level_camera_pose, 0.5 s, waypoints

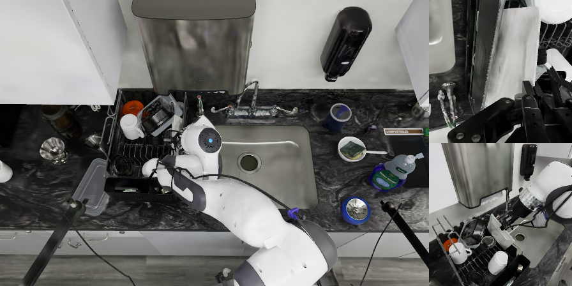R -147 1079 558, -39 82 42, -92 -36 -16, 5. Camera 1330, 0 89 45, 100 0 0
R463770389461582542408464484005

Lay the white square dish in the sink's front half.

R463732380460581542408463484000
